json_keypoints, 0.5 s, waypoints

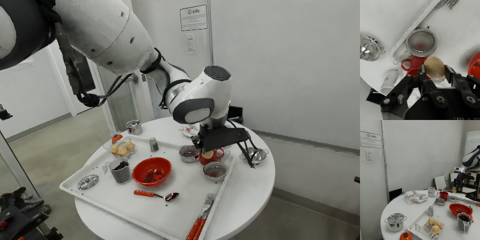R 680 -227 144, 26 27 -93, -74 67 -2, 40. Camera 133 -521 583, 72 53 -44, 54 -83 -13
{"arm": {"points": [648.2, -258.5, 255.7, 701.7, -246.5, 144.9, 657.3, -206.7, 143.8]}}

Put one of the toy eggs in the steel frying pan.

{"arm": {"points": [660.9, -289.1, 237.7, 703.1, -255.8, 129.8, 687.3, -242.4, 129.8]}}
